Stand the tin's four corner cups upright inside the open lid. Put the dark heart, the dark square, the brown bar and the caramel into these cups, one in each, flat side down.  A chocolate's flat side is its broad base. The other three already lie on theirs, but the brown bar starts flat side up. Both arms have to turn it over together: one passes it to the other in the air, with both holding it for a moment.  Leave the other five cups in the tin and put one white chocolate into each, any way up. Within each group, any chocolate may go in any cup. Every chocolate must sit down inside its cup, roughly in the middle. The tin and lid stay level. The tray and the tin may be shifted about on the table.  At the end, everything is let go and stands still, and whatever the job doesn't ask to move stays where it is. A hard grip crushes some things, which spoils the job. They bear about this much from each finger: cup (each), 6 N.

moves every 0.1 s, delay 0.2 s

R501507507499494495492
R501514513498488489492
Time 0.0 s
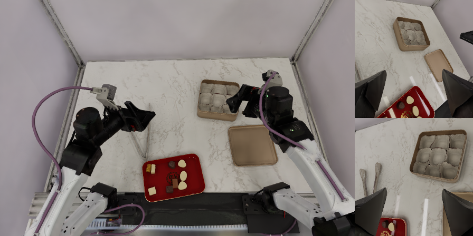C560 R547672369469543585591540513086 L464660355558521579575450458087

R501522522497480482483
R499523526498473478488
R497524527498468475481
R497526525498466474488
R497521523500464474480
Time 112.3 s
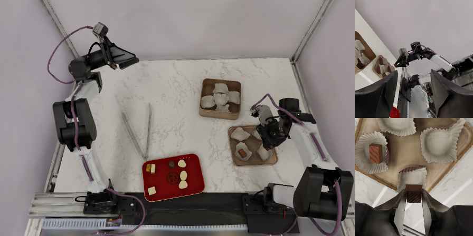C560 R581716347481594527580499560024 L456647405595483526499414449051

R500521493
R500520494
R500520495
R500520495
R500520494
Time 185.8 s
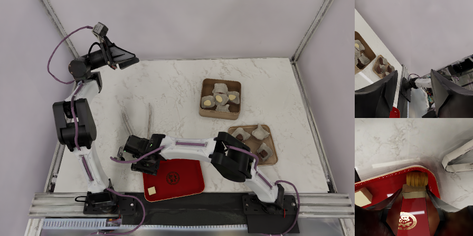C560 R464731327468595505512499599035 L456647405595483526499414449051

R501499500500500499494
R501500500500500499494
R501500500500500500504
hold
R502501500
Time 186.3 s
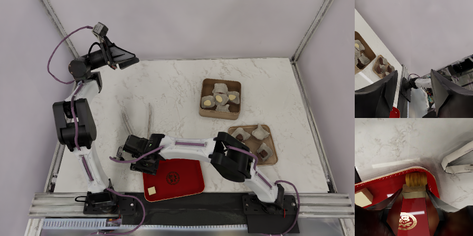C560 R464730327468595505512499599035 L456647405595483526499414449051

R502501500
R502501500
R502501500
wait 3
R500485500
R500472500501500503500
R501450509503503510500
R502428518506506517500
R518428541507515518500
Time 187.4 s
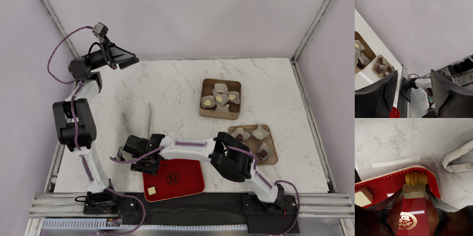C560 R465730326468595505512499599035 L456647405595483526499414449051

R532439561507523517500
R547460579505530513500
R554477583504533509500
R553481578503532508500
R550477574504531509500
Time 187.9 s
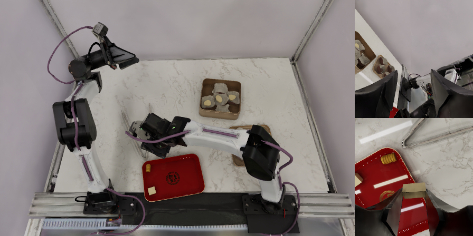C560 R478712345457588521537497593035 L456647405595483526499414449051

R550472574505531511500
R551471575506531511500
R554473576506532510500
R555475577506532509500
R555479576506532509500
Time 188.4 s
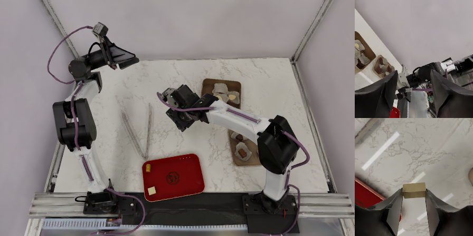C560 R500708372463584539571499570035 L456647405595483526499414449051

R553479578507532510500
R552484581507532510500
R553492582506532509500
R554499580504532508500
R555500579504532508500
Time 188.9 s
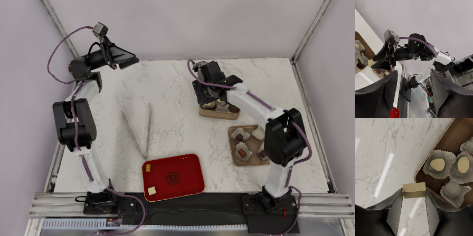C560 R524705402477580556595504532035 L456647405595483526499414449051

R548503570505528507500
R543508560505525506500
R531512543504518504500
R521512534504514503500
R511504525505509503500
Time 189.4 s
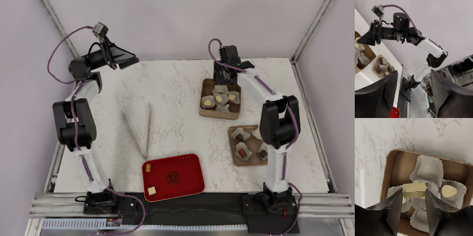C560 R540710422491578562600509503035 L456647405595483526499414449051

R507495520506506502500
R505489517506504502500
R505489515505503501500
R505490514505503501500
R505490513505502501500
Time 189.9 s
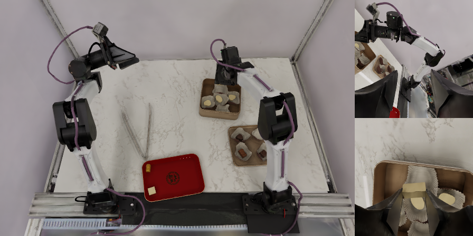C560 R541714424493578562599511498035 L456647405595483526499414449051

R505492512504502500500
R505496508
R503499505
R501502500
R499503498
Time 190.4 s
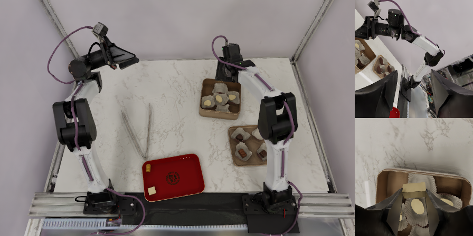C560 R543710428494575566599512496035 L456647405595483526499414449051

R499502498
R499502498
R500502499
R500502499
R500502499
R500502499
R500502499
R500502499
R500514497497500499500
R501524496495500499500
R501527496494500499500
R501529495494500499500
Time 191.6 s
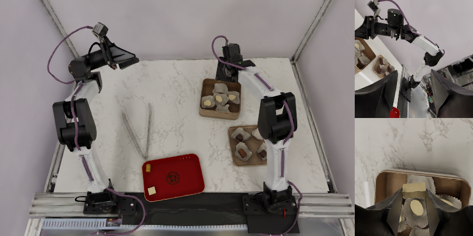C560 R543712428495576565599511496035 L456647405595483526499414449051

R500525495494500499500
R500521495495499499500
R500518496496500499500
R501515496497500499500
R500512496497500500500
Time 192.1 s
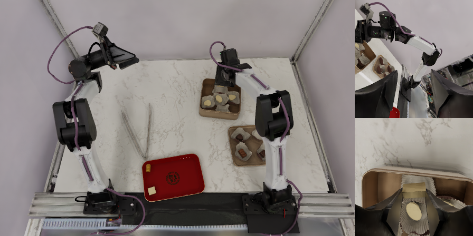C560 R543722427496580560599509495035 L456647405595483526499414449051

R501512496
R501513496497500500500
R500514496497500499500
R500512496
R500509497
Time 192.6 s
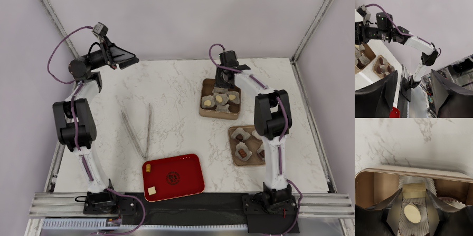C560 R543725427496582558600508495035 L456647405595483526499414449051

R501505497
R501503498
R501503498
R501503498
R501503498
R501502498
R501502498
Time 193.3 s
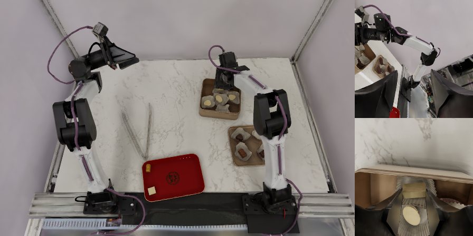C560 R543727426497582557600508495035 L456647405595483526499414449051

hold
hold
R500498501
R500498501
R499497501
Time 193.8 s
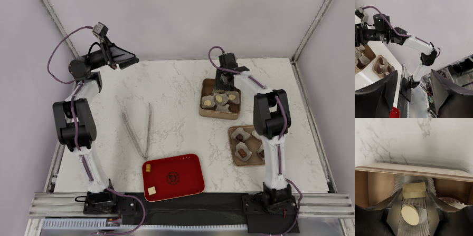C560 R543728426497583556600507494035 L456647405595483526499414449051

R499498501
R499498501
R500498501
R500498501
R500498501
R500498501
R499498501
R499498501500500501514
R500498501
R500498501
R499498501500499501489
R498498500500499501488
R498498500500499501491
